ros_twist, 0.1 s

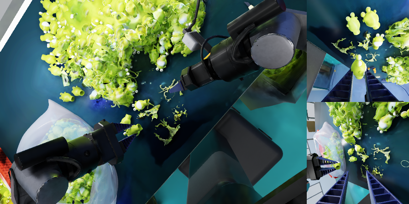R 247 -191 136, 39 69 -61, -28 -55 -79, 40. L 268 -9 127, -23 -41 -88, 91 -41 -4, 24. Camera 211 -233 763, 10 18 -98, -76 -62 -19

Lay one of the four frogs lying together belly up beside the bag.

right_twist: {linear: {x: -0.003, y: 0.270, z: 0.047}, angular: {x: 1.02, y: 0.31, z: -0.38}}
right_gripper: {position: 0.040}
left_twist: {linear: {x: 0.010, y: -0.006, z: 0.007}, angular: {x: -0.09, y: -0.02, z: -0.08}}
left_gripper: {position: 0.014}
